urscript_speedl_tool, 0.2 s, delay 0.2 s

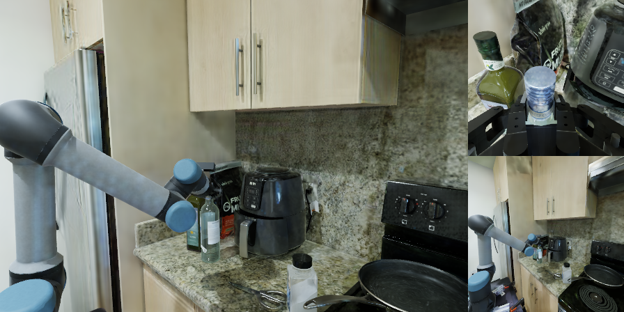R -98 288 1071, 15 50 86, 98 0 -17, 28. Camera 544, 0 13 99, 100 1 0

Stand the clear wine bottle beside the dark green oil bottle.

speedl(in_tool([0.000, 0.000, 0.000, 0.00, 0.00, 0.00]), a=5)
rq_move(51)
